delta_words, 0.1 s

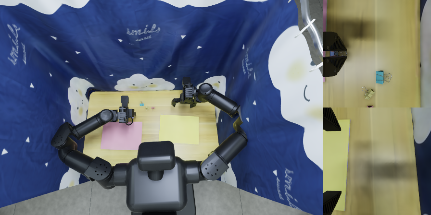R 129 1150 360, -10 99 -6, 99 10 -4, 108. L -236 1209 321, 0 98 21, 100 0 0, 10. Camera 1273, -1 96 29, 100 1 0

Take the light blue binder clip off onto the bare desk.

R right 0 tipaway 0 L right 20 up 6 away 26 tipaway 0 close 10
